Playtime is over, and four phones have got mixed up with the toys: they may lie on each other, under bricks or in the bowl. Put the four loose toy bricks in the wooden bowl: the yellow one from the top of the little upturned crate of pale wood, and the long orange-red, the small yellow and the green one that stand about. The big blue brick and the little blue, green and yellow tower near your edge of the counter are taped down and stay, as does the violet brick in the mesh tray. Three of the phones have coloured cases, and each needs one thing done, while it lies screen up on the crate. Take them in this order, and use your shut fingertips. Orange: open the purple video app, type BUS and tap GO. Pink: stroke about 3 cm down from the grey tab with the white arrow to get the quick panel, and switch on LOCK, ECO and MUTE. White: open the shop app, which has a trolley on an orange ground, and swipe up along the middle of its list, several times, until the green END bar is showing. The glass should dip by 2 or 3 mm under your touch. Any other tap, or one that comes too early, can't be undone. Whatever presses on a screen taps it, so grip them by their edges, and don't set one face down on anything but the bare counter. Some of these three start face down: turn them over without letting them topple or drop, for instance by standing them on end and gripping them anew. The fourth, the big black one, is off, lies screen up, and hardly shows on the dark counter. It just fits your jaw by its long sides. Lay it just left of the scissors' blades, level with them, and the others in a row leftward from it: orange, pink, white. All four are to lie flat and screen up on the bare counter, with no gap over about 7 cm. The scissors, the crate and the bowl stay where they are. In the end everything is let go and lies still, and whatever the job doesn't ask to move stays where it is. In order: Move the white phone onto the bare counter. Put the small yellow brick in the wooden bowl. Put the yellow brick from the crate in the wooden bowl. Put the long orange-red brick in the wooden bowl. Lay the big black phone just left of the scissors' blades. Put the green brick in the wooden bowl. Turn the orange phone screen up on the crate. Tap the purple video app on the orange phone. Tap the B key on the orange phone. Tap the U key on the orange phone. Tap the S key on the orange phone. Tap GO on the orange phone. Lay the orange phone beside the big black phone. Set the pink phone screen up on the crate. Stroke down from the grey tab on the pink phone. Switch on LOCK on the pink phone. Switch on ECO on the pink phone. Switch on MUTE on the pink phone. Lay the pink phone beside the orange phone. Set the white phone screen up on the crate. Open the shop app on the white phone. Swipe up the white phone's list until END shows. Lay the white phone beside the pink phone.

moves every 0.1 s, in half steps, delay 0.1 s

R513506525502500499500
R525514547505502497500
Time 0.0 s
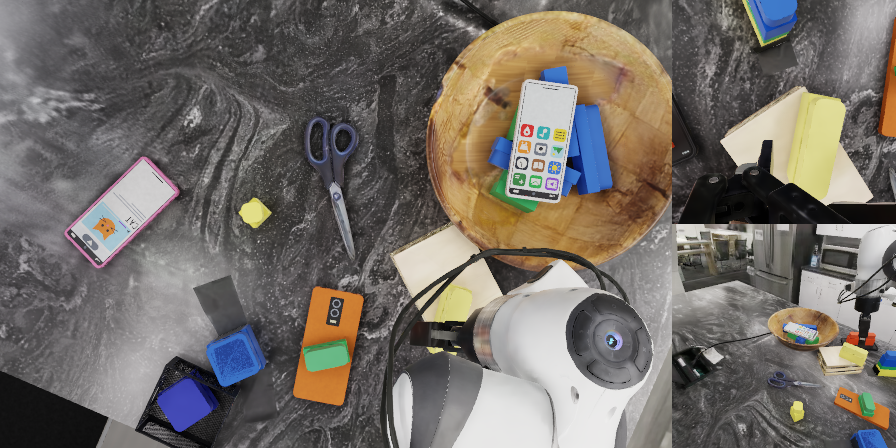C591 R539705213487597482401489510088e519606113

R539520572507502496500
R548524590507502496500
R554526598508502494500
R557526601508500494500
R559526602508500494500
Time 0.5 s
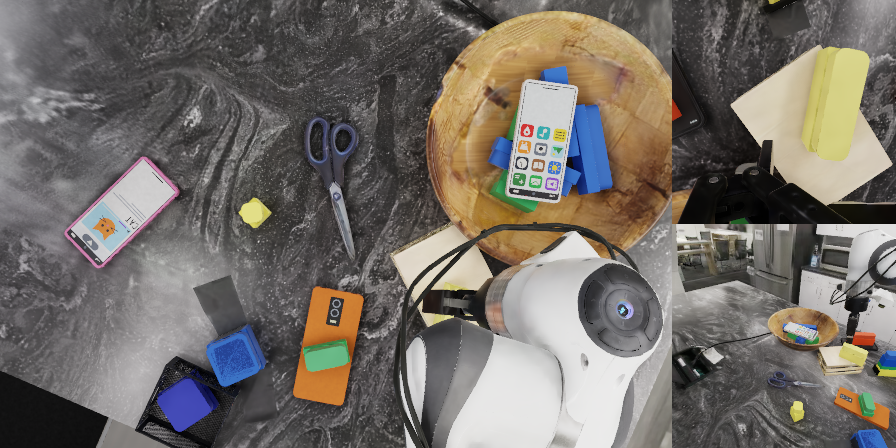C591 R543709224489599487401490512088e521606122

R561524602508500494500
R561524602508500494500
R561524602509500492500
R561524602509498492500
R561524602509498492500
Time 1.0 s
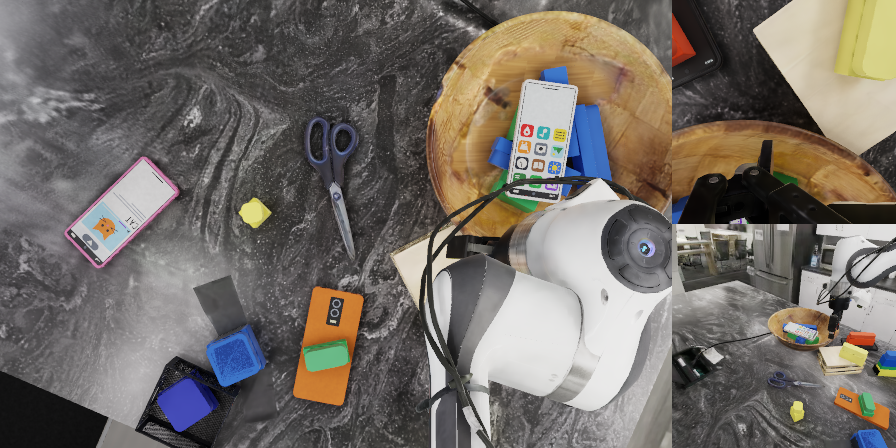C591 R552714240492599492401493513088e524608136

R561524602511498493500
R561524602511498493500
R561524602511500493500
R561522602508500494500
R560522600508500494500
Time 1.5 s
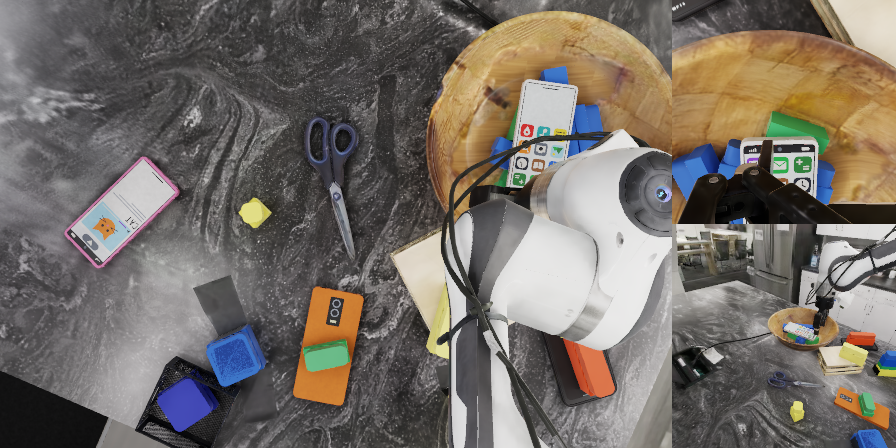C591 R560718256495600498401495514088e528613149

R547516579507498496500
R542516574507498496500
R537512565507498496500
R535510563507498496500
R533508558507498498500
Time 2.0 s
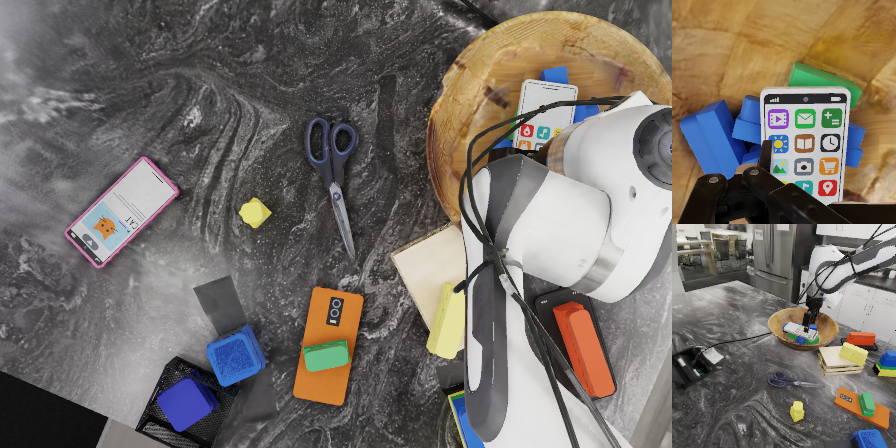C591 R567722268498600501401497515088e531618158

R530508551505498497500
R525506541
R519508533
R517510526
R516512524
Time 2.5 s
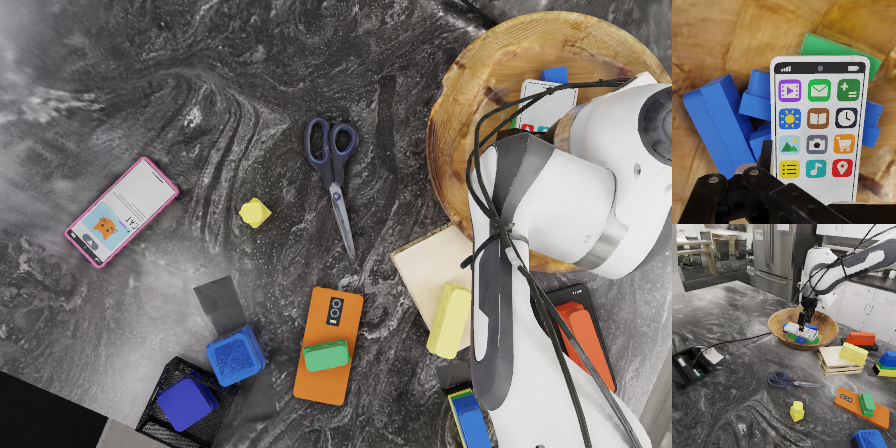C591 R570724273499600503401498515088e532621163

R516514524504498499500
R514514523506498500500
R513512521506498500500
R511506518
R510500516
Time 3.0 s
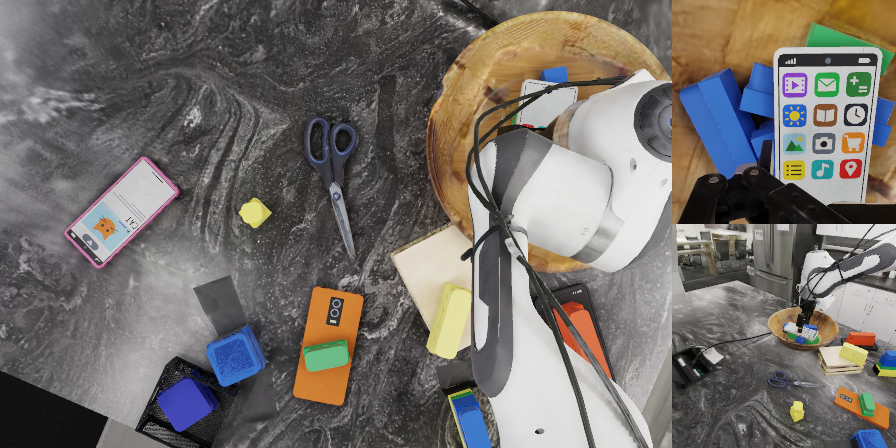C591 R571727275499600503401499515088e533623165

R509498513
R507496512
R507496512
R505496512
R503498509
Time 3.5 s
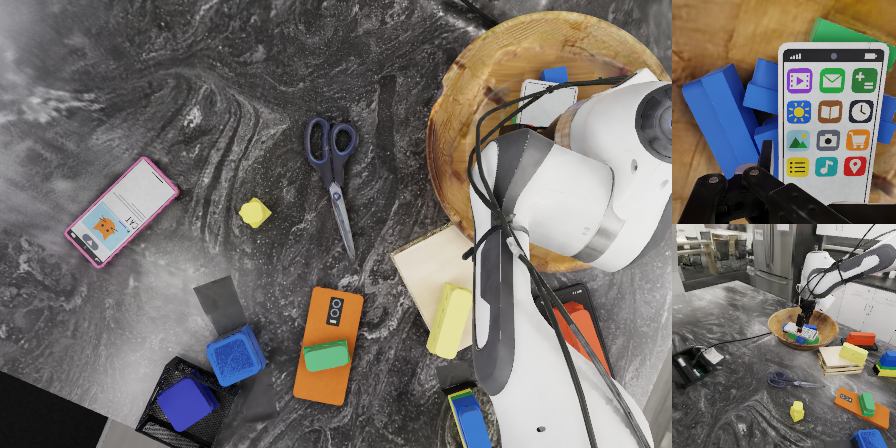C591 R572727276500600504401499514088e533623165

R500500506
R499502504
hold
hold
hold
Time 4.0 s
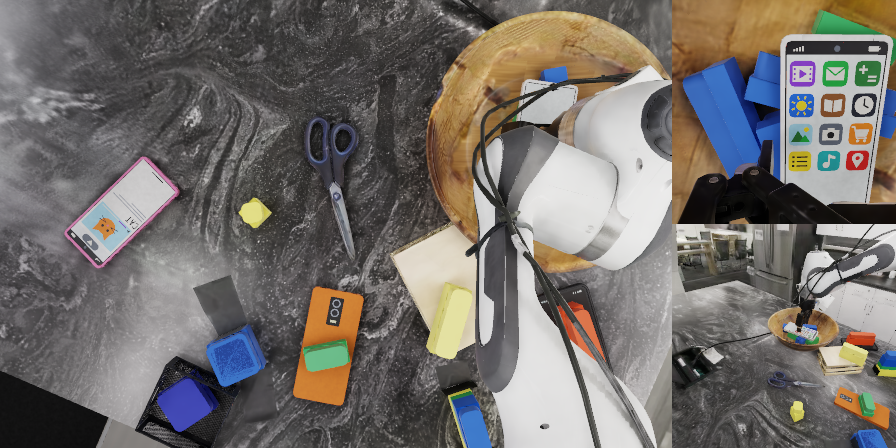C591 R572727277499600505401498514088e533623166

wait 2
R499508504497500495500
R500514506496502493500
R500516506495502490500
R504518507495502490500
R506518506495502488500
R509516505497504489500
R510516503497504491500
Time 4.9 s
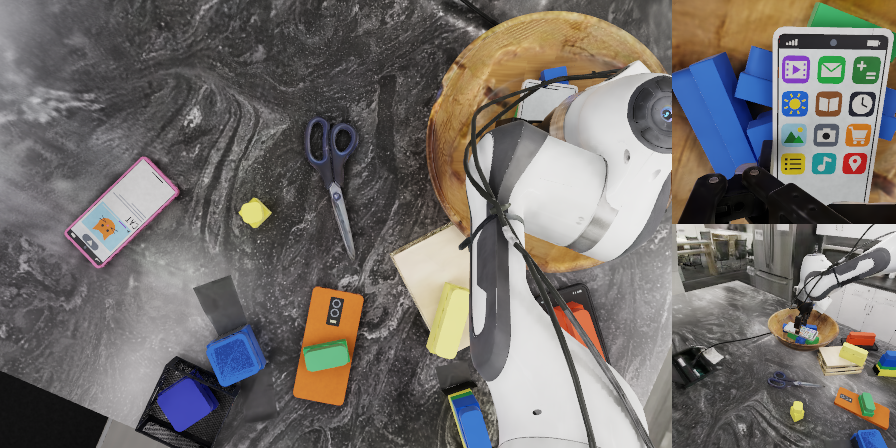C591 R571730278500600504401499513088e533625168

R510516501497504491500
R511514499497504491500
R511510499497504491500
R509504498497504491500
R509500498497502491500
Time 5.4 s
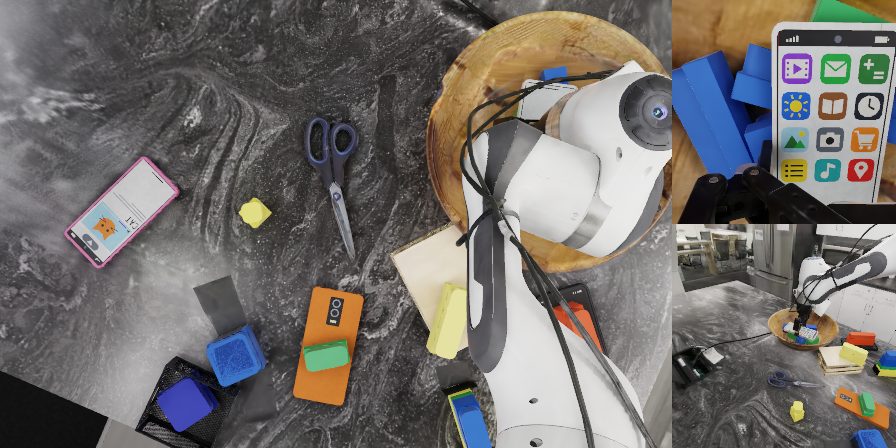C591 R571733279500600504401500514088e533626169

R509498498498502491500
R509498497498502491500
R507500496498504493500
R506500495
R503500497
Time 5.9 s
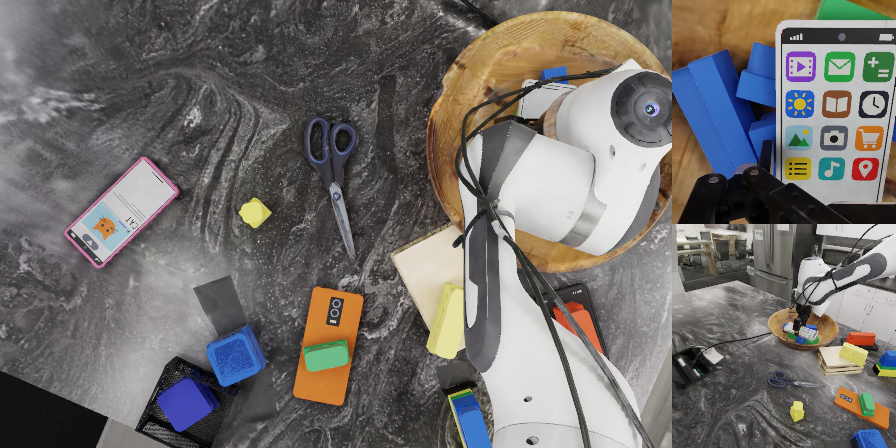C591 R572733279503600503401503515088e533626169

hold
hold
hold
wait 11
R499500498499498502460
R499500498499498502460
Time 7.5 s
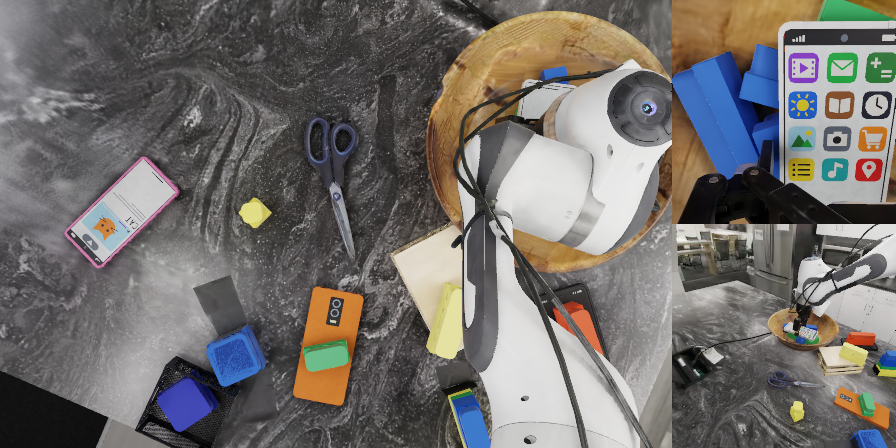C591 R573733279504600503401504515087e533626170

R498500499499498502460
R498500499499498502460
R498500499499498502460
R498500499499498502460
hold
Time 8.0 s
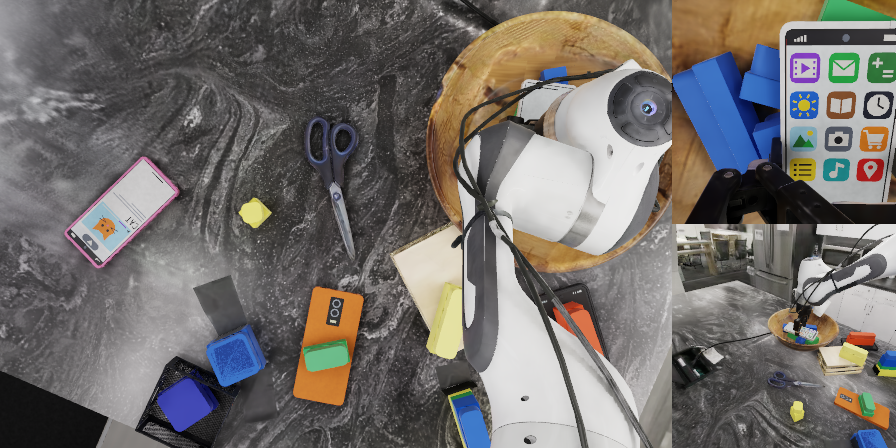C591 R573733279504600503401504515076e533626170

hold
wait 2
R498494499
R496486499
R492462500
R485438502500498500490
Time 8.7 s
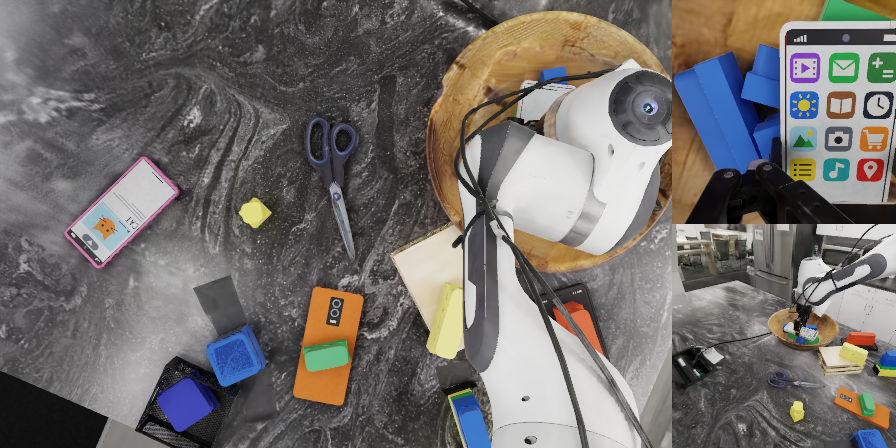C591 R573733278504600502401504514076e532626169

R453412509502488501490
R423394512502480501490
R407402511502474499490
R403418508502474499490
R410436506501474496490
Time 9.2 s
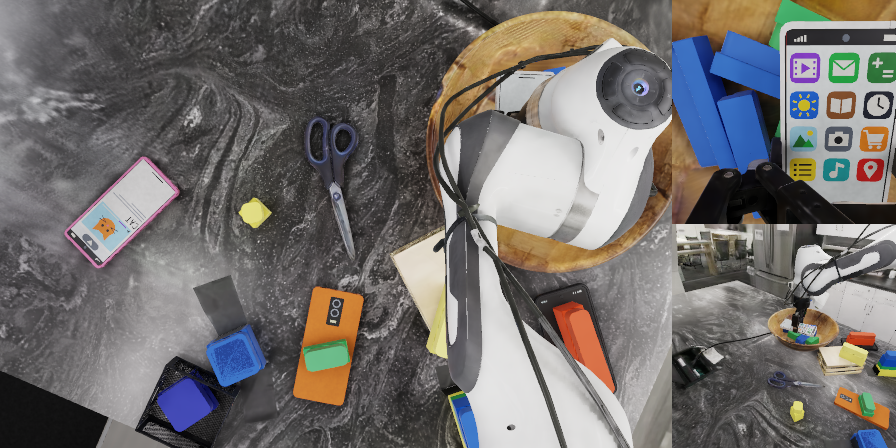C591 R561721280501600502400501503076e530623166

R445458502501482496490
R447472503501480496490
R443480503502478494490
R427482505502474494490
R443482503502482494490
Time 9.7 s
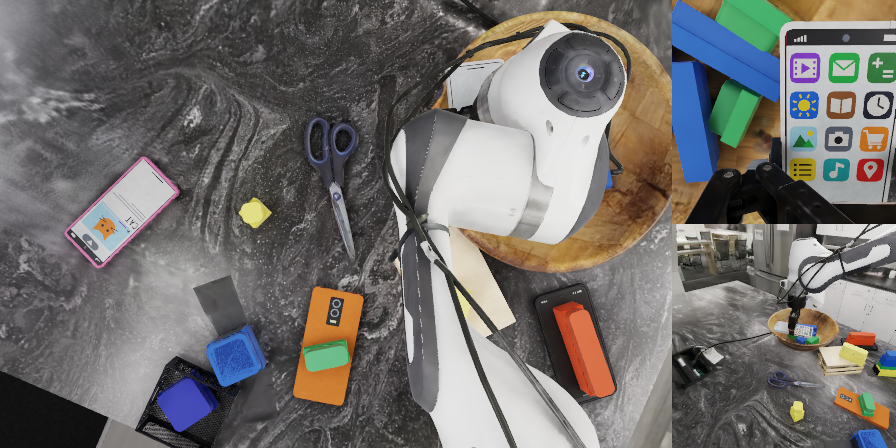C591 R546716282500600502401500488076e526621165

R439482502502480494490
R435484501500478494490
R426484503500474494490
R443484503502480494490
R441482507502480494490
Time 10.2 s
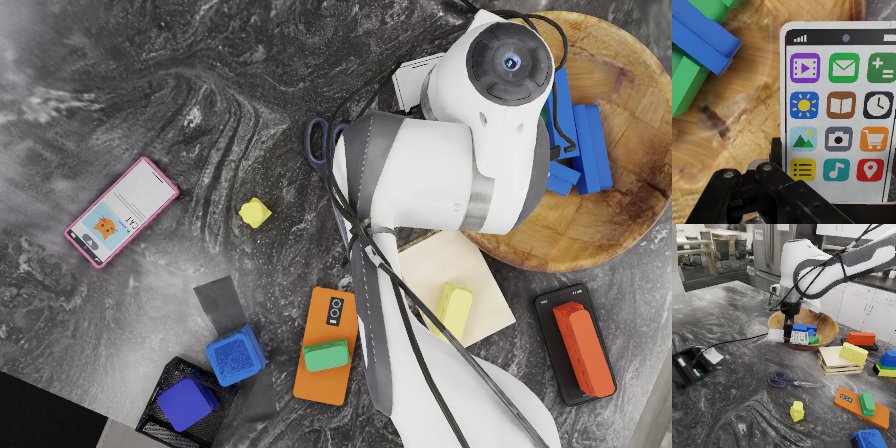C591 R530716283499600501404499473076e523621165

R439484509502478494490
R428484511502474494490
R444484512502480494490
R441488515502480494490
R438492519502478494490
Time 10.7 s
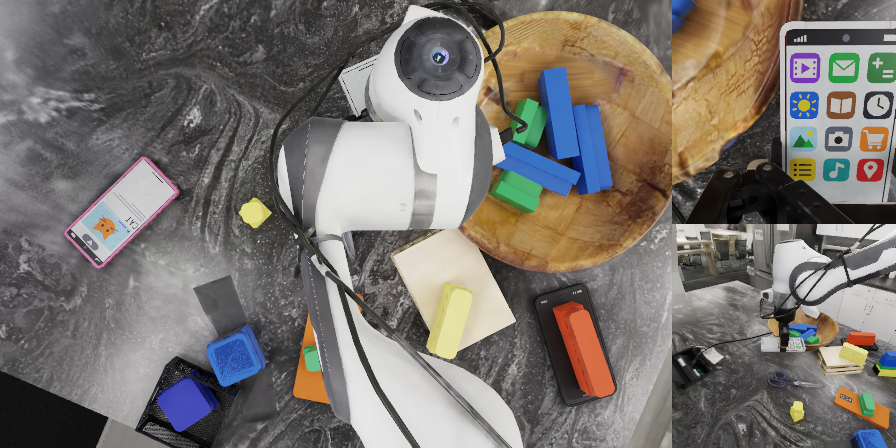C591 R516716283498600500409498459076e520621165

R427496522502476494490
R443498522504482495490
R442508524504480495490
R440516526504478495490
R431524529504476495490
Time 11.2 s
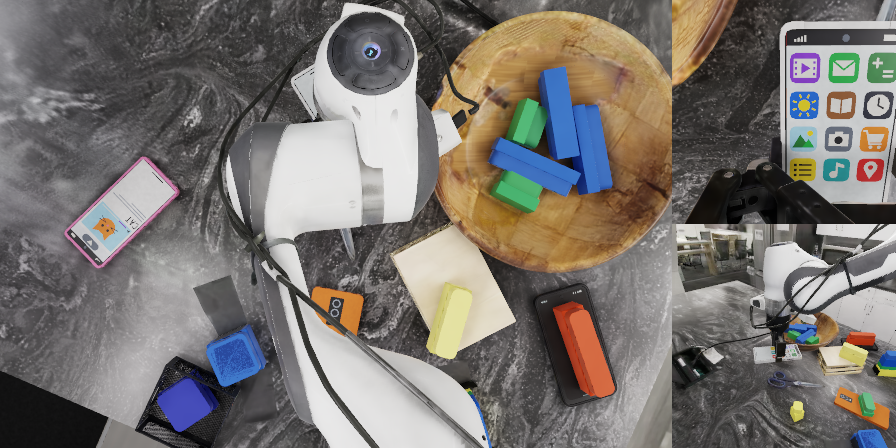C591 R502717283497600500416498446076e517622167

R448520528504482493490
R445524531504482493490
R440526534506480495490
R429530535506478495490
R446522534507482496490
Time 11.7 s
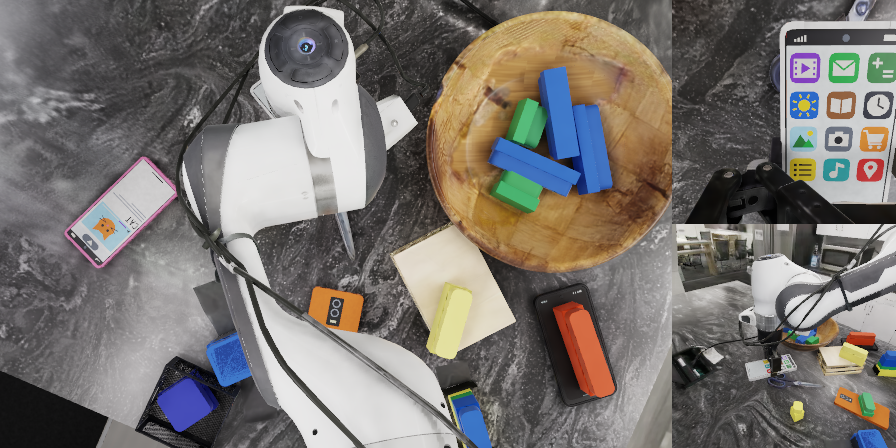C591 R490723284498600497424497435076e514626171

R441526536507482496490
R436528537507480496490
R425532540507478496490
R440524538507482496490
R436526539507482496490
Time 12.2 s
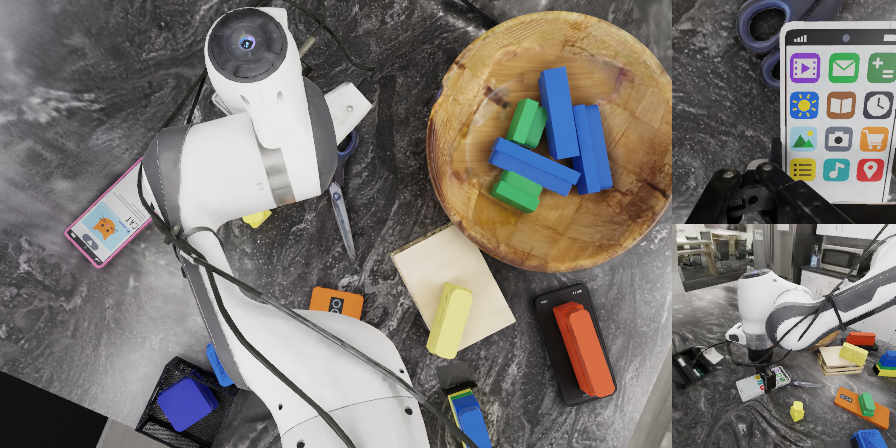C591 R477729285498600496434496425076e510630175

R438526540509482497490
R438526538507480496490
R443522535507482496490
R454522534507486496490
R467520534507490498490
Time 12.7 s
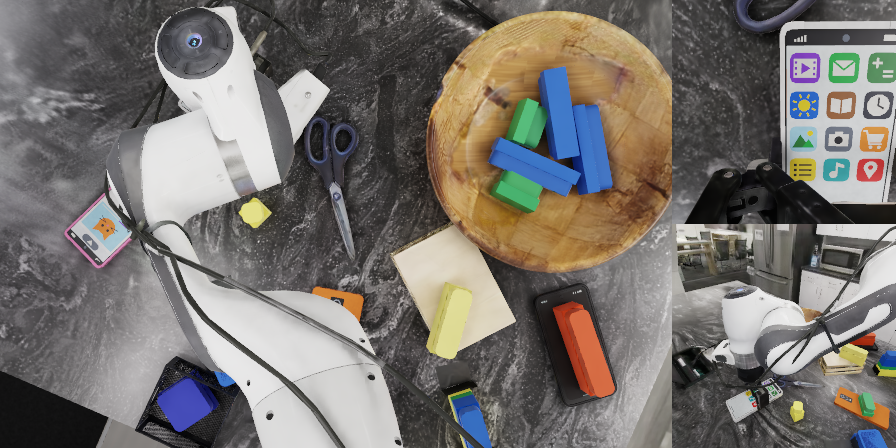C591 R465735287499600496443496418076e506636180

R476518530507494498490
R481514530507494496490
R487508528509496497490
R490508526509498497490
R492508525509500497490
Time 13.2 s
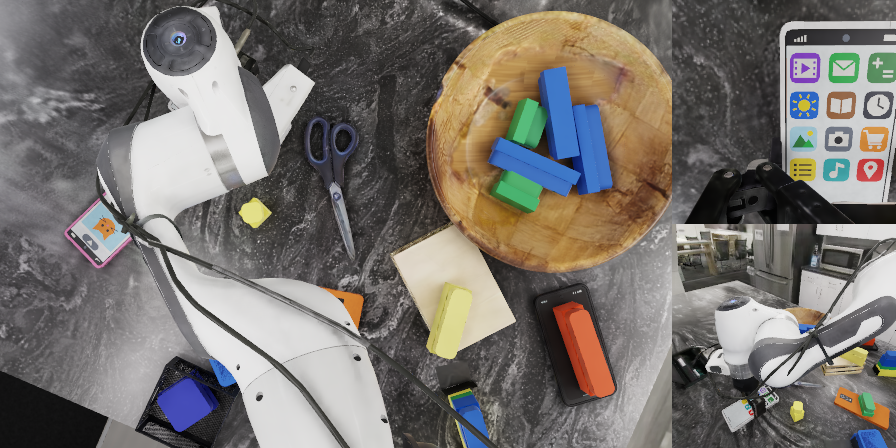C591 R462739288499600495447495415076e505640182

R492510525509500497490
R492514527509500497490
R492512527509500497490
R492506525509500497490
R494500525509500497490
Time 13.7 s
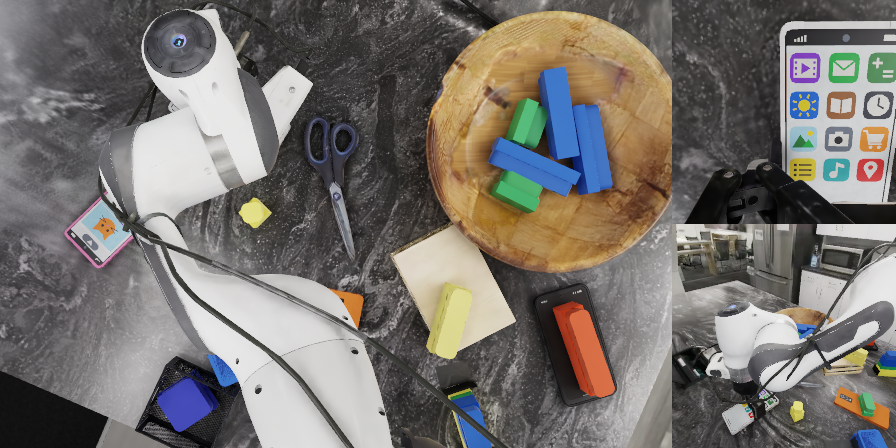C591 R461742288499600495448495415076e504641183

R494496525509500497490
R494494525509500497490
R494494525509500497490
R496496522507500498490
R498500514505502497490
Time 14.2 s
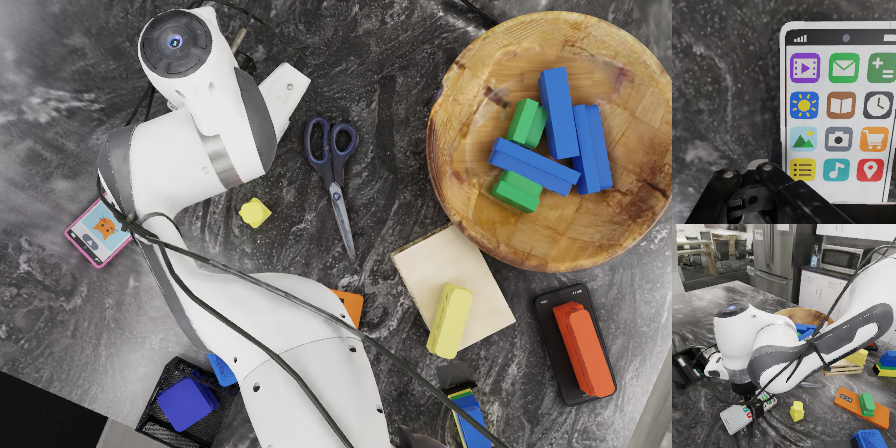C591 R461741289499600497448497414076e504641183

R502502509
R503502505
hold
hold
hold
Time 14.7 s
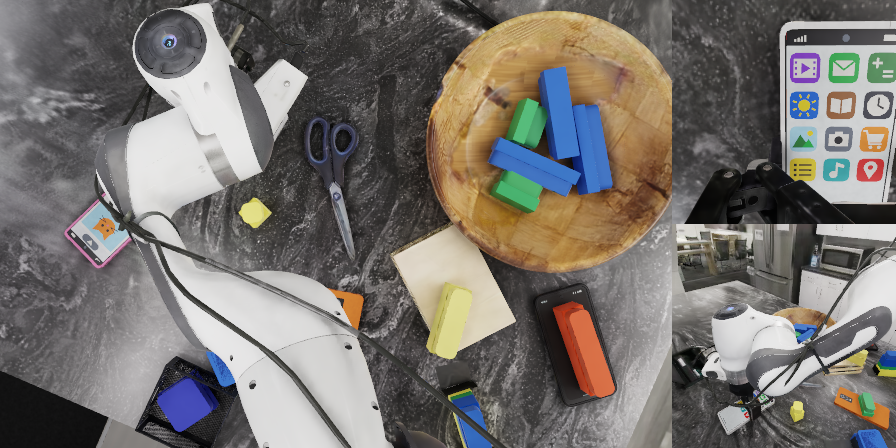C591 R460742291500600499448499415076e503642184

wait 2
R501506498
R501512498
R501516498
R501518498
R501514498
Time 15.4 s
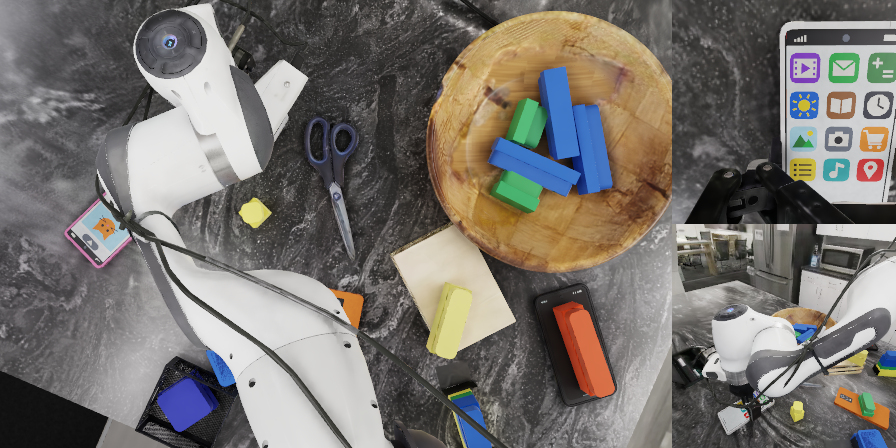C591 R460743291500600499447499415076e503642184

R501508498
R501504498
hold
R501502496500500500514
R501502496500500500512
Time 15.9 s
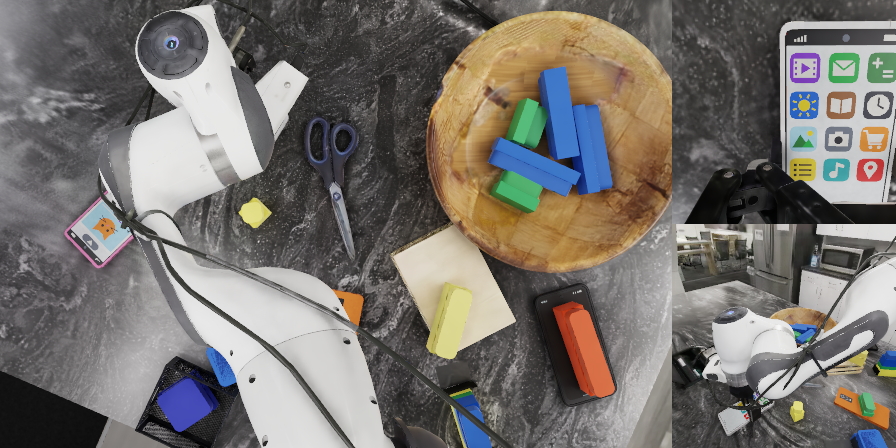C591 R460744291500600499447499415076e503643184

R501502496500500500512
R501502496500500500506
R502502494
R502502494
R502502494
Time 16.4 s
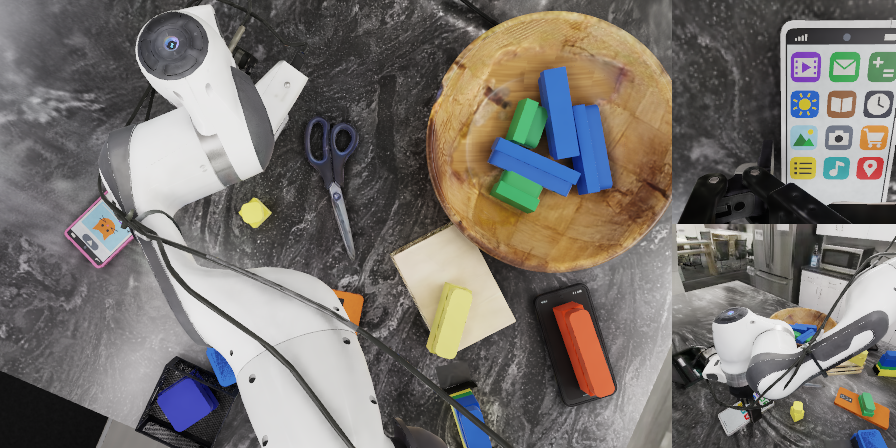C591 R460744291500600499447500415088e503643184

R501500496
R501498496
R501496498
R501496498
R501484498
R501472498
R503448490
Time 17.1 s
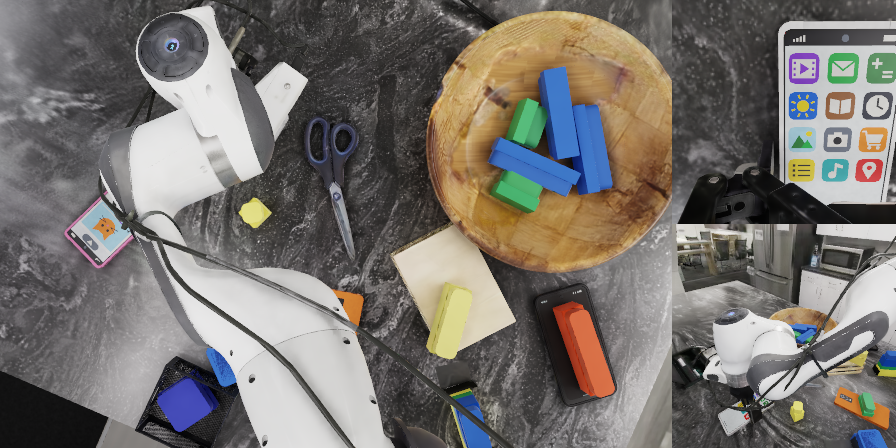C591 R460744291500600500447500415088e503642184

R505430483498502499500
R515432452496506501500
R521440425496512501500
R526450401494514500500
R519466416495512503500
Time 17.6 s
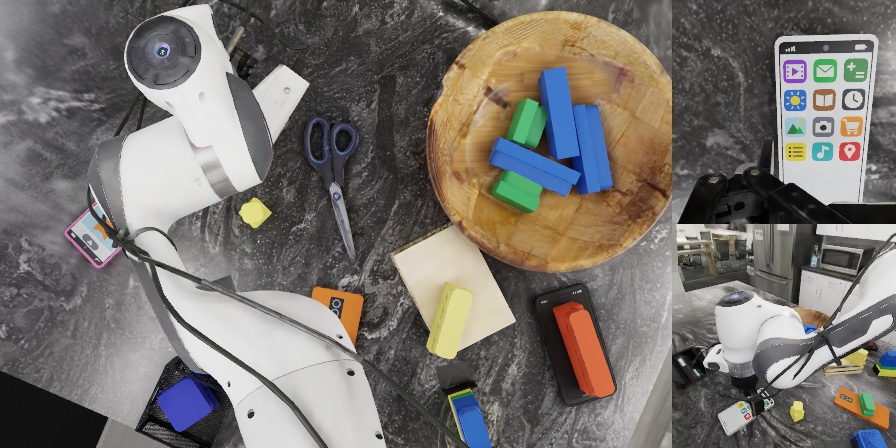C591 R462734288502600501445502417088e504636179

R518470413496512505500
R519474412496514507500
R521472402496516507500
R517474417498514508500
R515478415498514506500
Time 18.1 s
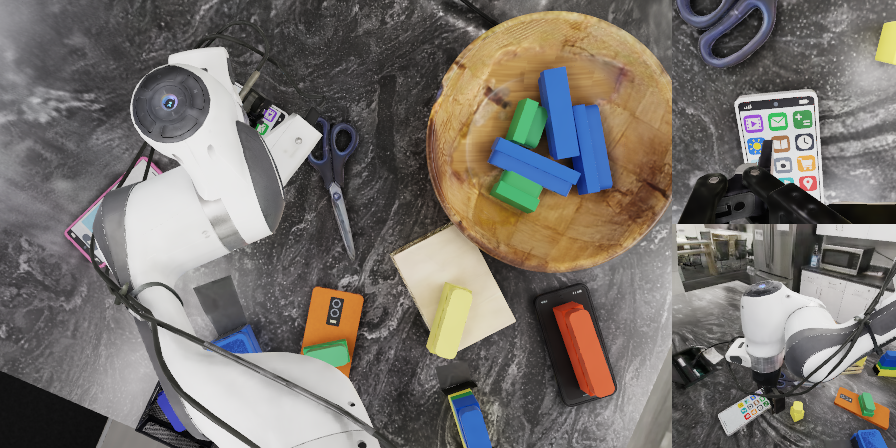C591 R467728274503600500438502421088e507624168

R513484416498514506500
R512490418498514508500
R510492426500512508500
R508492438500510508500
R503492457500508506500
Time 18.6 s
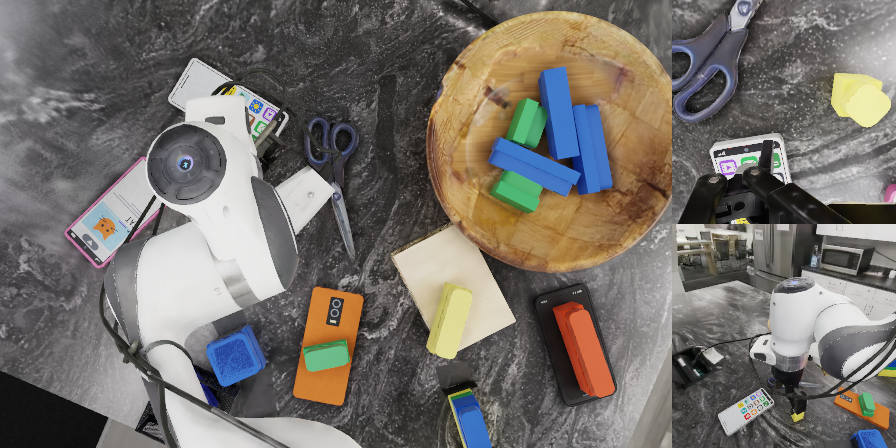C591 R470727261503600500433502426088e509617157

R498496466498506506500
R495502474498506506500
R494506477498506508500
R493506481500506508500
R493504481500504508500
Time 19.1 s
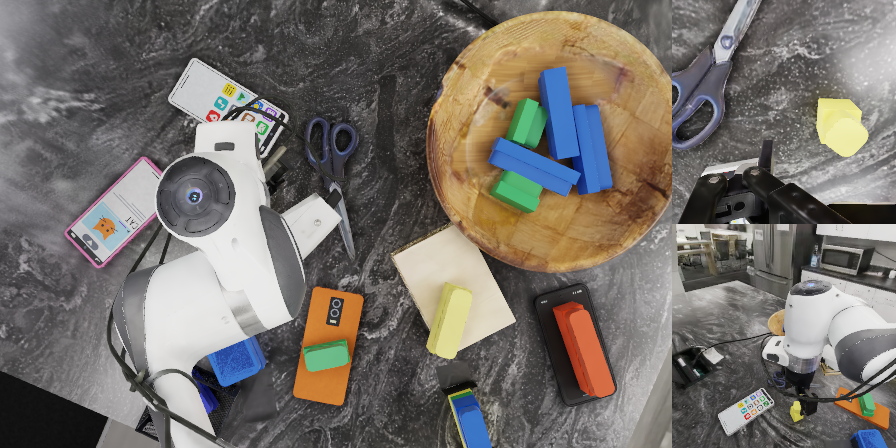C591 R472727255503600500430502428088e510614152

R493504481500504508500
R493502483498504506500
R491498489498504506500
R489496495498502506500
R488494498500502506500
